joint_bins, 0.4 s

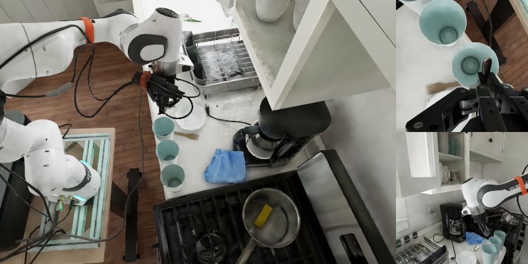R joints 15 -13 15 -125 -8 97 -30, 372 169 225, -15 -30 -94, -88 47 -1, 9. Camera 457 -324 1017, 4 45 -89, 100 -7 1

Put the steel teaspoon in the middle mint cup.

127 132 124 134 96 98 110 1
